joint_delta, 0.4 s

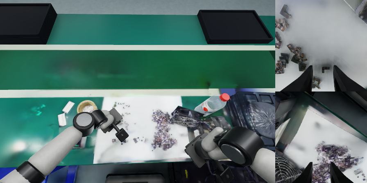R joints -72 53 -80 -96 -94 -66 -6, 378 -222 122, 0 0 -100, -55 83 0, 22. L joints -53 24 -66 -65 -32 -15 -65, 504 113 15, 0 -1 -100, -67 75 -1, 26. Camera 377 3 666, 43 -3 -90, -2 -100 2

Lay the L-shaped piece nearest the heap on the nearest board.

R500500500500500500500501 L504499496499496509503499
